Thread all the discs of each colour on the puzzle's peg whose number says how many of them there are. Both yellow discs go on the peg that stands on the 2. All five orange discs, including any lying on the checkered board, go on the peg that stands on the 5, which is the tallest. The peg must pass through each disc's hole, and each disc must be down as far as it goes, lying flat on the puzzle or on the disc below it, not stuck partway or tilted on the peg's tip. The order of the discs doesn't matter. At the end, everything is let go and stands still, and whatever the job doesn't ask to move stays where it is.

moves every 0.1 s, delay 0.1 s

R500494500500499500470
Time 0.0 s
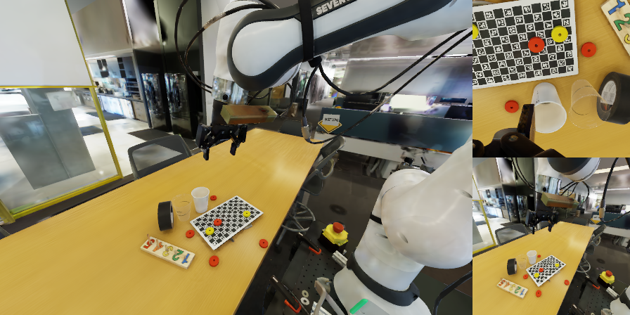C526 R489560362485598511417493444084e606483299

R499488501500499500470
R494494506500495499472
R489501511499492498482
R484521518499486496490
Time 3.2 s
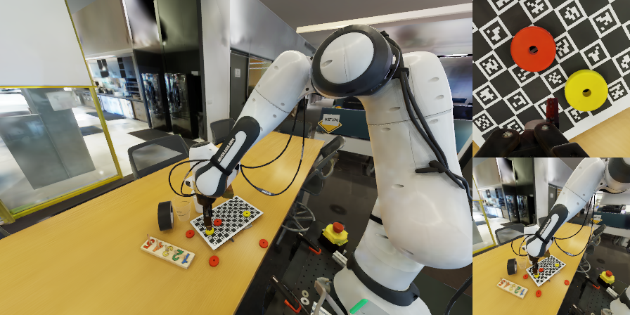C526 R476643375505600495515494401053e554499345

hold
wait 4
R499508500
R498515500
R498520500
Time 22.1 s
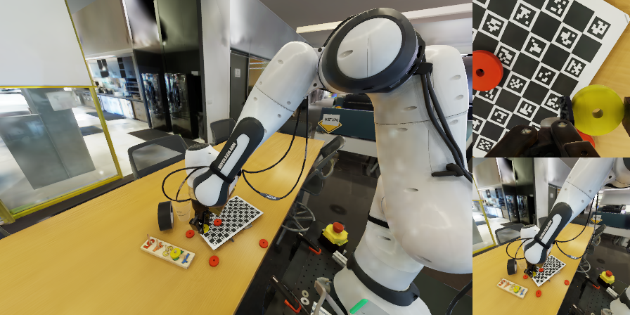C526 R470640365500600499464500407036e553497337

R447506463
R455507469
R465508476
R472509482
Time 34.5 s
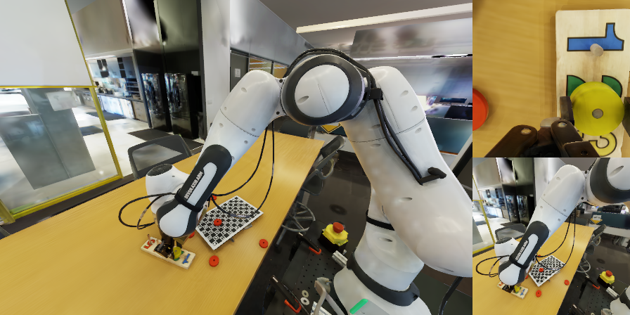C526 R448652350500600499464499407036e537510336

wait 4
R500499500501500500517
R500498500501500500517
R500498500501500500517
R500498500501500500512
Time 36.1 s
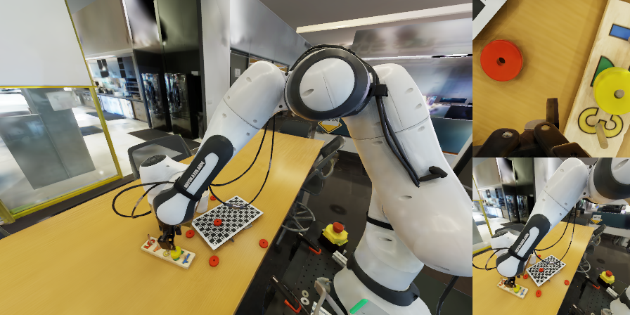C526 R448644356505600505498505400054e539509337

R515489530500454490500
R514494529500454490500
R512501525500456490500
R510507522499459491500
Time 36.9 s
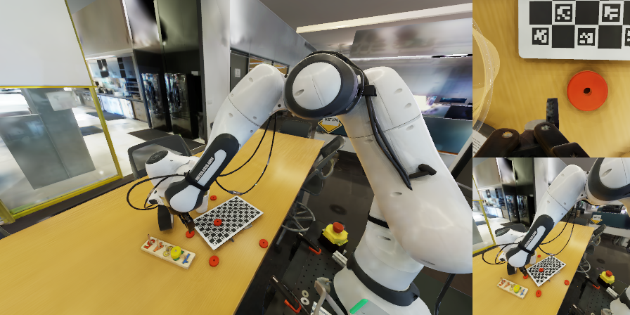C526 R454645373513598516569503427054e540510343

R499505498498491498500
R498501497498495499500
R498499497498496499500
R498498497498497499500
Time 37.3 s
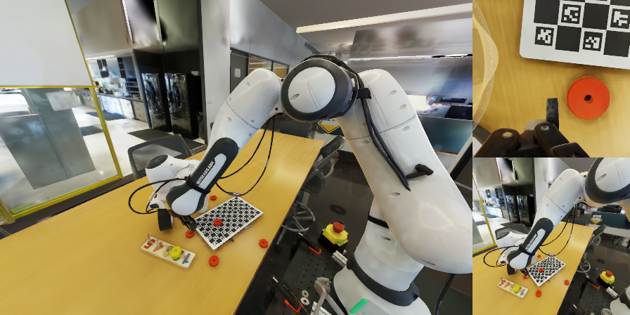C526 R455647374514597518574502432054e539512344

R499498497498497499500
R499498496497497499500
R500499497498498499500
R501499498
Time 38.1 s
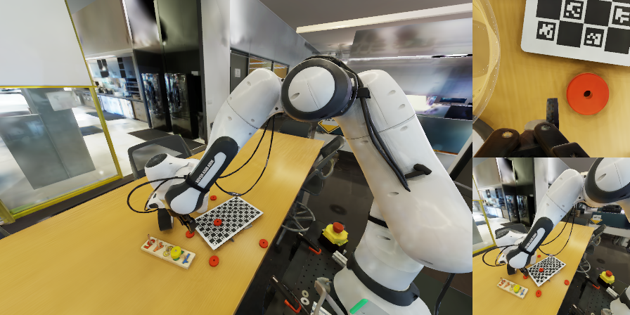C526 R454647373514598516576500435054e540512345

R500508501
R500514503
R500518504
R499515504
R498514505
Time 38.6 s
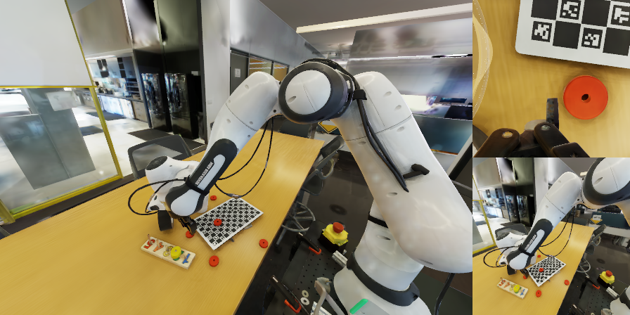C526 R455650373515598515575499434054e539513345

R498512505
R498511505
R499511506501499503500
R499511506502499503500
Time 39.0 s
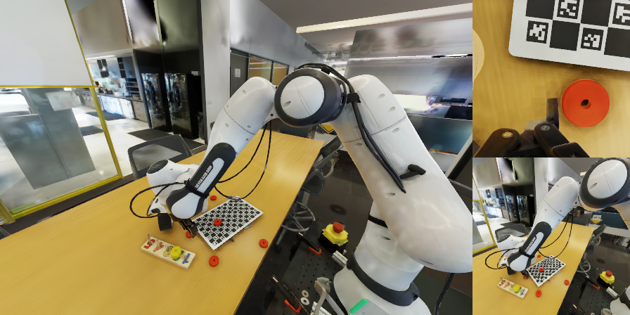C526 R456653373516598514575497434054e538515346

R500511507502499503500
R500509506502499502500
R500507505502500502500
R499504505502500502500
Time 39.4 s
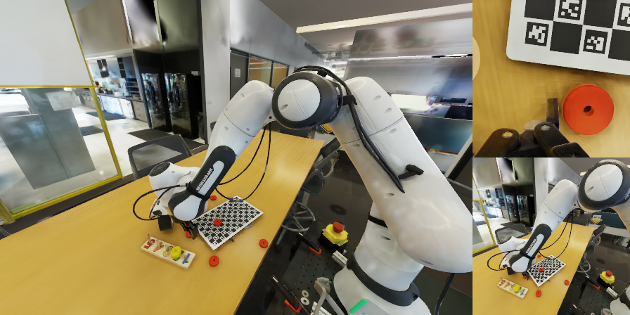C526 R456656373516598514575497434054e537517347

R498502505502500503500
R497501506502499503500
R497501506502499503500
R499501504
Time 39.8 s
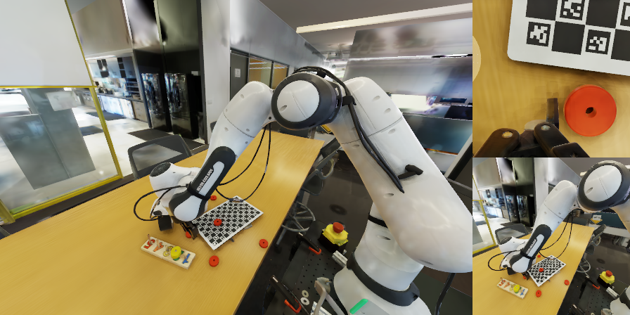C526 R455656374515598514575498434054e537517347

R501501502
R502501499
R502500498
R502499498
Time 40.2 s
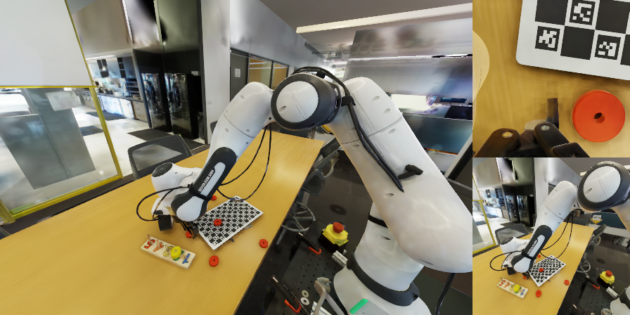C526 R455657375513598515576500435054e537517347

R501498499
R501497500
R501497500
R501497501
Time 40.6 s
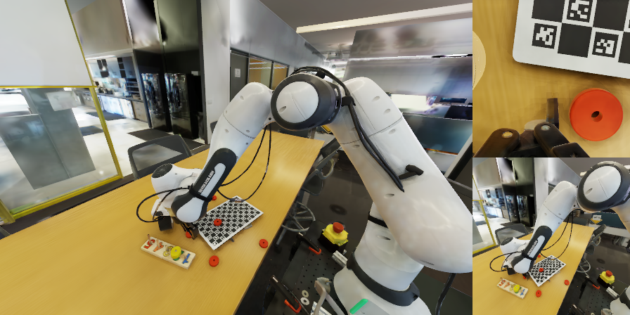C526 R455657374513598515576500435054e537517347

R501497501
R501497500
R501497500
R501498500
hold
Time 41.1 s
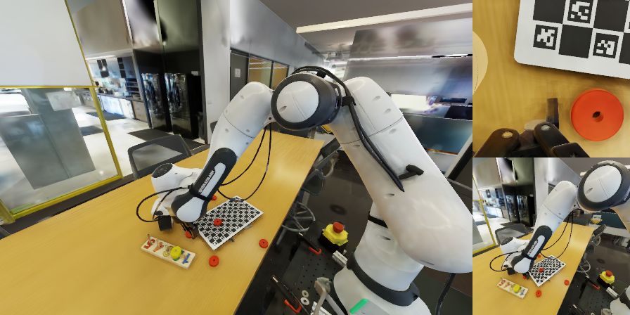C526 R455657375513598515576500435054e537517347

hold
hold
hold
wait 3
R500500500500501499460
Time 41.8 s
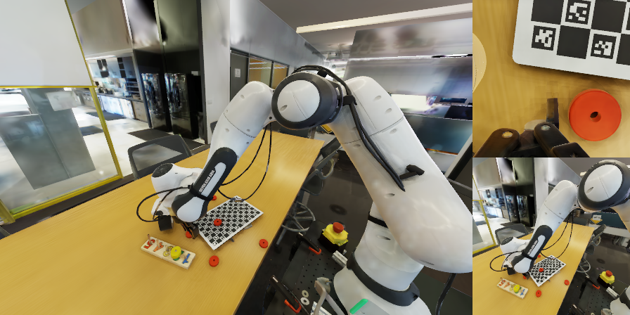C526 R456657374513598516576500435054e537516347

R500500500500501499460
R500500500500500499460
R500499500500500499460
R500500500500500499464
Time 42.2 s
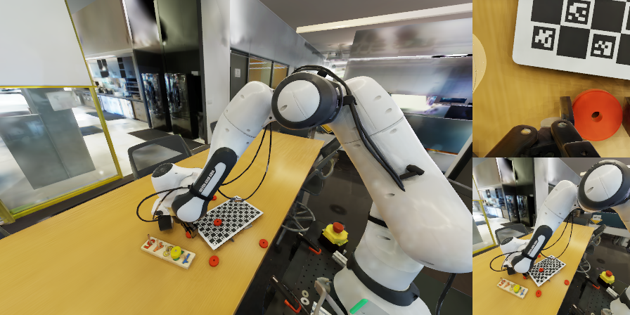C526 R456656374513598516576500435036e537516347

R500499500500500499464
R499493499500500500464
R497486498
R495472495500502500490
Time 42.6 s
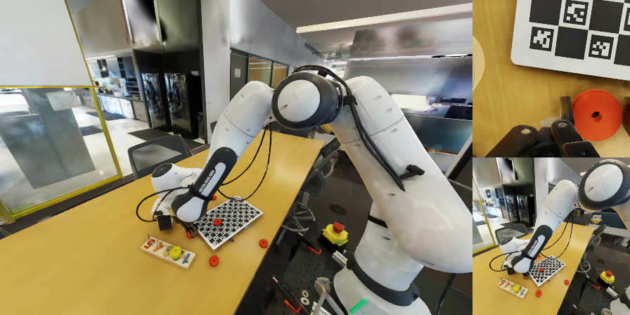C526 R456656374514598516576500435036e537516347

R493460490500503500490
R486455474499510500490
R480455460498516501490
R467461449498521501490
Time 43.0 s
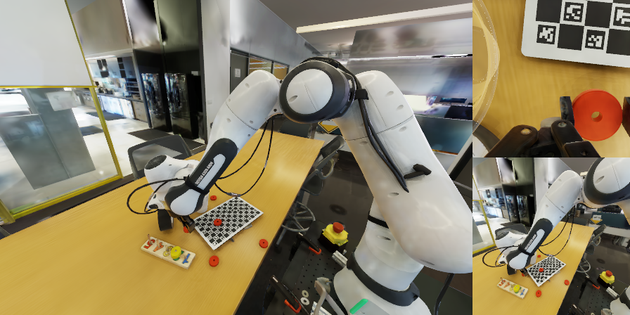C526 R453646372515597517572501431036e539512343

R457468445497524501490
R445478458497524501490
R436487473496524501490
R435500492496522500490
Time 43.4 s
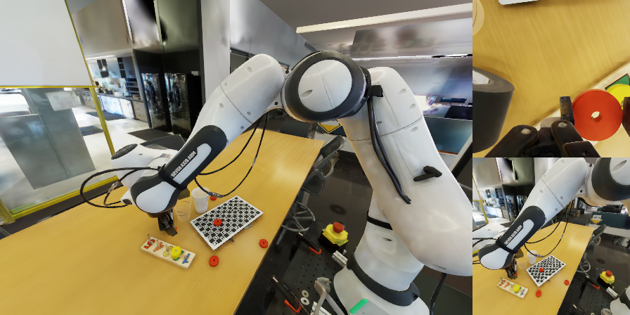C526 R442633358517597515555503417036e537512337

R437511506495520500490
R447521513496516500490
R455526515496514500490
R468528509496510500490
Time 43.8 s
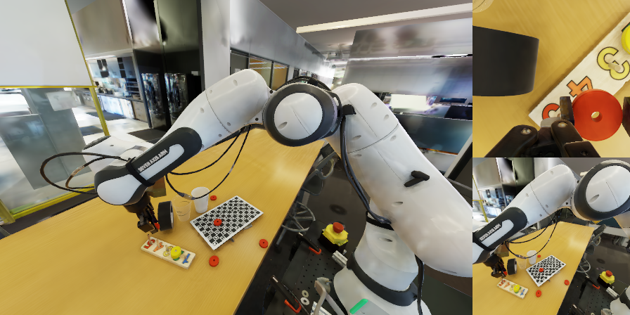C526 R428630359519597512540503408036e528523336

R477528504496507501490
R484525500496504501490
R490521498496503501490
R492515498497502500490
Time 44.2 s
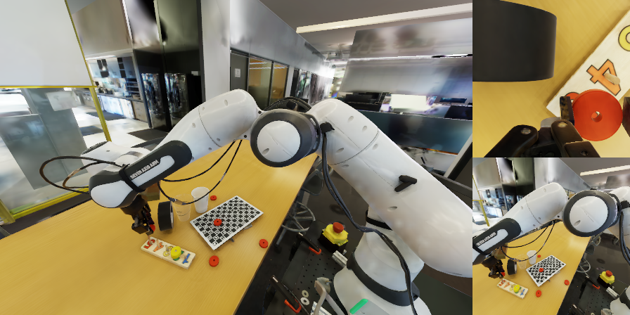C526 R423635361520598510534503406036e524532337

R494511498497502500490
R495509498497502500490
R495509498497502501490
R496510499497502501490
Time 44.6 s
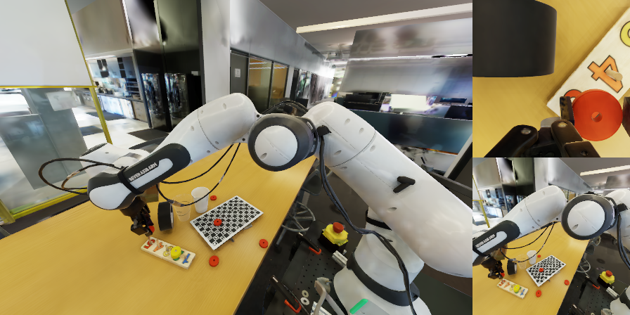C526 R422636361520598510534503406036e523534337

R497510499497501500490
R497510499497501500490
R497508500
R498504500
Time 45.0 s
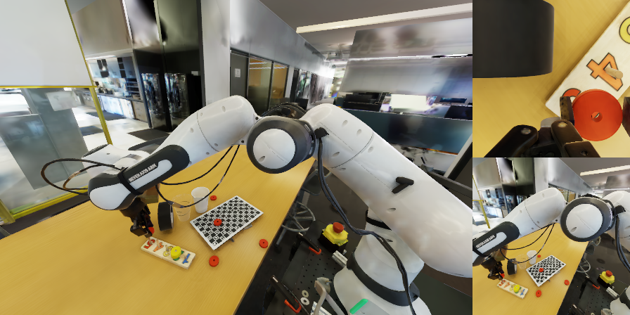C526 R422638361520598508532501405036e522536337

hold
R500498500
R501497500
R501498499
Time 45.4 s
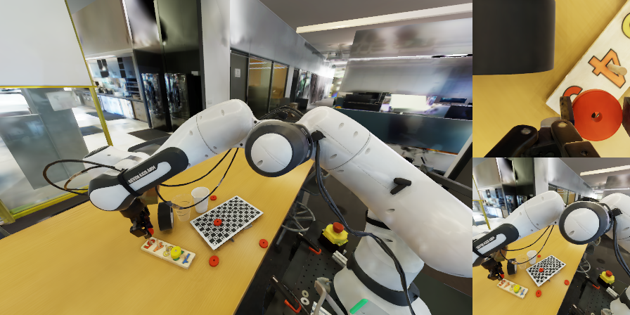C526 R421639361519598507532500405036e522538337

R501499499
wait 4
R499501501
R497504501
R496504501
R496504501
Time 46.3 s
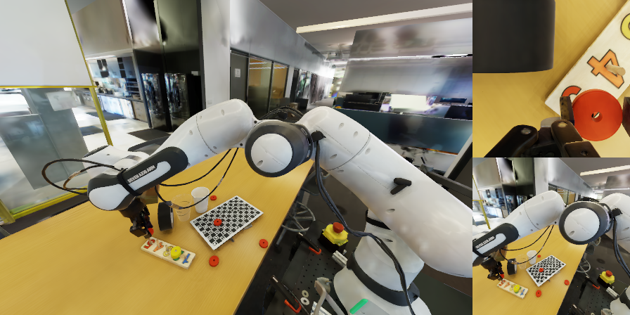C526 R421639361520598507533500405036e522538337

R497504501
R497503501
R497503501
R497502501
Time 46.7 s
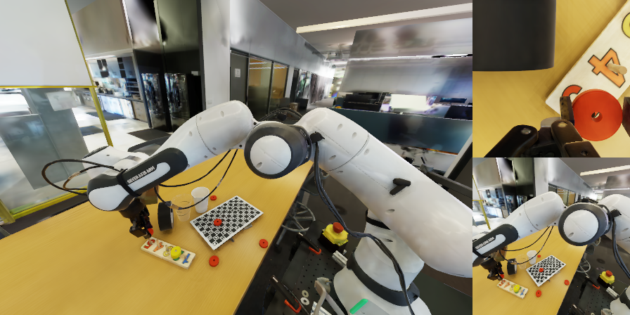C526 R421639361520598507533500405036e521539337

R498502501
R499502501
hold
hold
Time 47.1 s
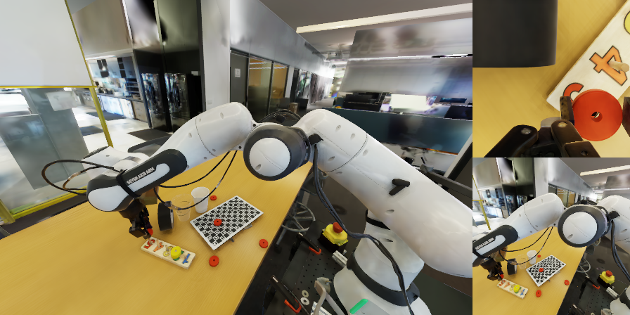C526 R420640361520598507533500405036e521539337

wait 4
R500501500
R500502500
R500503500
R500503500
R500504500
R500504501
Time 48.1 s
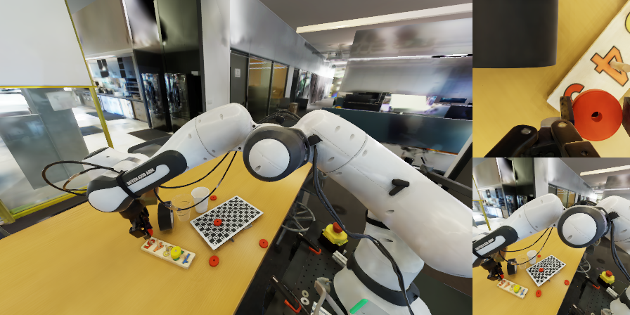C526 R420641361520598507533500405036e521540337

R500504501
R499504501
R499504500
R498506500
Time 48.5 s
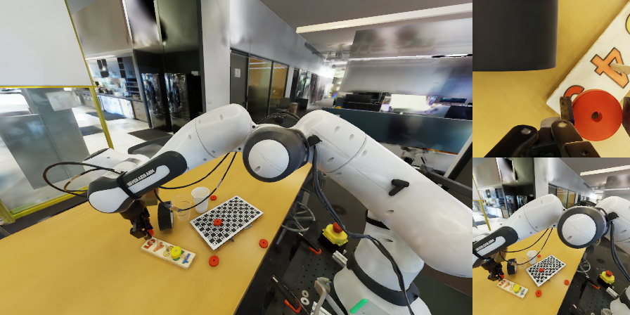C526 R421641361520598507533500405036e521540337

R498509500
R498509500
R497511501
R496511501
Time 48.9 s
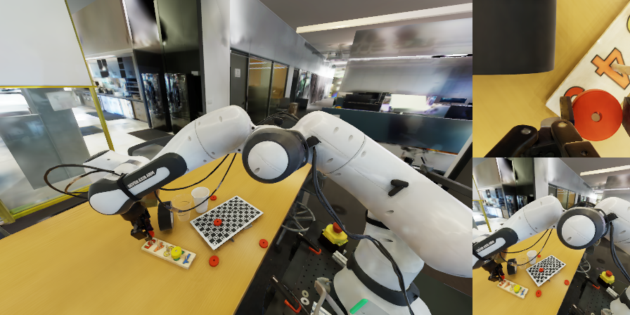C526 R421643361521598506533499405036e521541337

R495510501
R495511501
R494511501
R494511501
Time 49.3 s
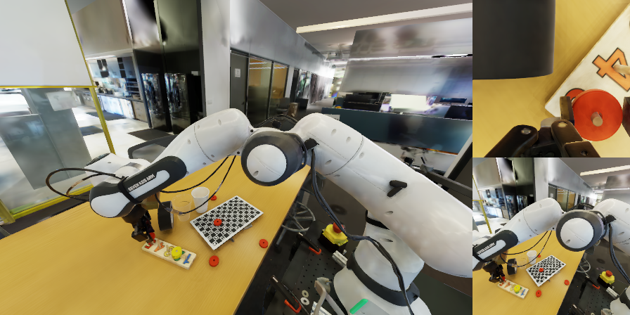C526 R421645361522597506533499405036e520543337

R494511501
R494512501501500503490
R494510501501500503490
R495511501
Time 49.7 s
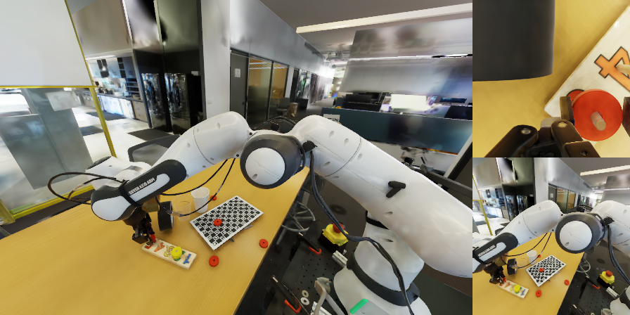C526 R421648360521597506533499405036e520544337

R495511501
R495510502
R496511502
R496511502
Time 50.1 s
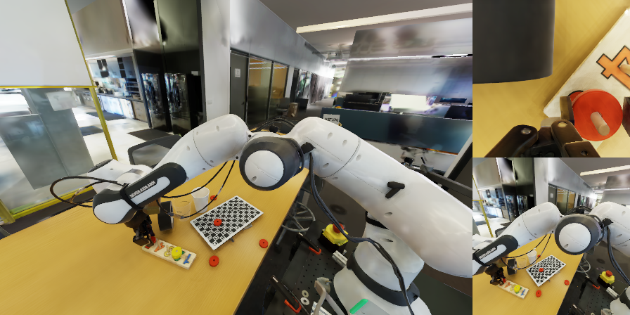C526 R421650360521598506533499406036e519545337

R496512501
R495509501
R495506501
R495504502
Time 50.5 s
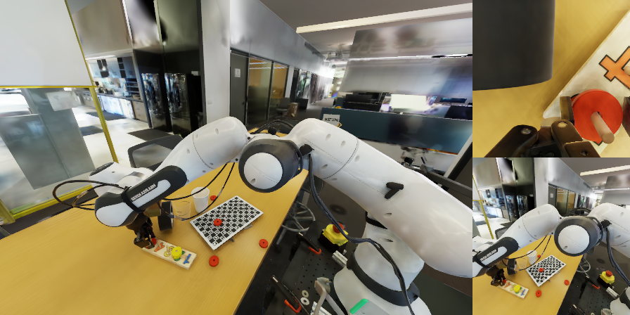C526 R421653360521598506533499406036e519546337

R495502502
R495502502
R495502502
R496502502
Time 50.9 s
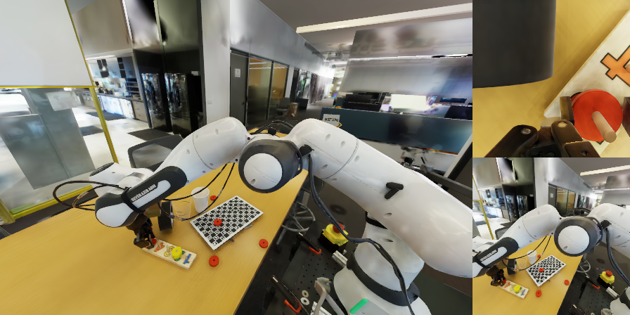C526 R421653360520598506533499406036e519547337

R498502501
R499502501
hold
hold
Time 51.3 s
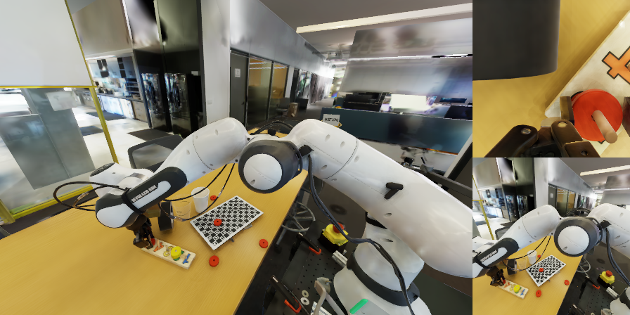C526 R420653361519598506533500406036e519547337

hold
hold
hold
R501500500500500500518
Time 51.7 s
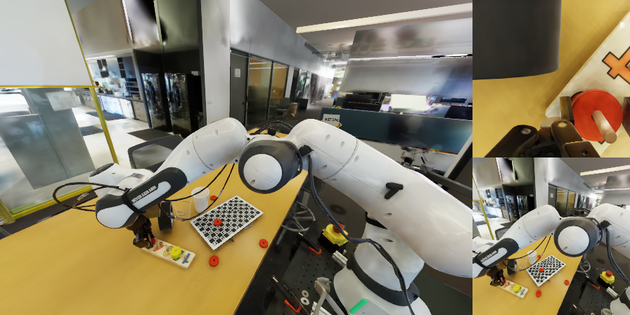C526 R420653361519598507533500406036e519547337

R501500500500500500518
R501500500499500500518
R502500499499500500512
R501492499
